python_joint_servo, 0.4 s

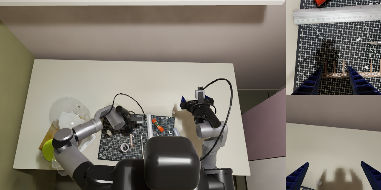R joints -12 -6 -6 -139 -14 87 -92, 442 -210 245, 81 13 -56, 15 -99 -2, 103. L joints -46 53 -64 -99 67 55 122, 324 122 15, 3 -35 -94, -100 -7 0, 53. Camera 41 49 1354, 34 1 -94, 0 -100 -1
right.servo_j([-0.201, -0.111, -0.103, -2.424, -0.239, 1.518, -1.606])
right.gripper.move(0.103)
left.servo_j([-0.811, 0.933, -1.123, -1.726, 1.167, 0.962, 2.130])
left.gripper.move(0.053)

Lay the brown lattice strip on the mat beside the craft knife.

left.servo_j([-0.826, 0.970, -1.107, -1.783, 1.183, 0.992, 2.105])
left.gripper.move(0.062)
